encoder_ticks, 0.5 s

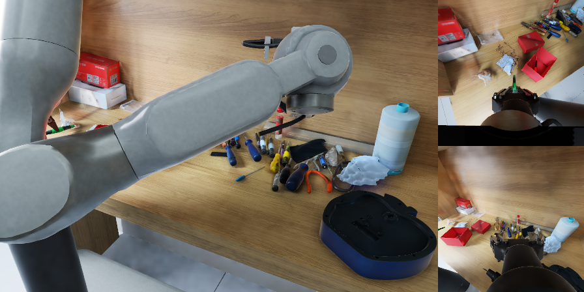R joints 82 -74 -86 117 5 -29 -79, 292 -436 209, 74 34 -58, 41 -91 -2, 89. L joints 17 -18 72 -137 -87 24 -46, 199 133 75, 27 -29 -92, -49 -86 13, 13. Camera -392 -636 541, 77 38 -51, 44 -90 0
2983,1205,1065,3377,2107,1721,1144,89,2246,1842,2868,486,1059,2325,1525,13

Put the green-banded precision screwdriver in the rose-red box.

2983,1205,1065,3377,2107,1721,1144,89,2232,1676,2832,504,1101,2269,1531,0
